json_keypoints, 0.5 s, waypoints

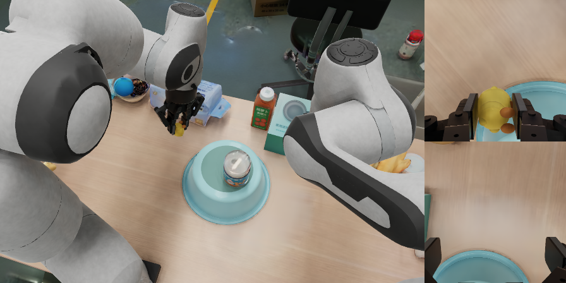R 311 -145 255, 1 -12 -99, -100 -9 1, 85. L 386 213 149, -22 7 -97, 73 -65 -21, 28. Camera -109 -14 968, 49 13 -86, 26 -97 0
{"right": {"points": [310.0, -129.7, 373.6, 362.8, -139.8, 254.2, 258.5, -149.4, 254.8]}, "left": {"points": [412.3, 203.8, 265.6, 403.9, 196.9, 143.7, 368.6, 228.2, 153.9]}}

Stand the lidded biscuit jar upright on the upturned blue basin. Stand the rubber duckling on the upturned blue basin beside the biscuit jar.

{"right": {"points": [303.1, -208.3, 390.0, 356.5, -214.0, 270.6, 252.3, -226.0, 270.6]}, "left": {"points": [396.2, 121.7, 275.4, 370.9, 123.1, 157.7, 354.7, 133.6, 163.0]}}
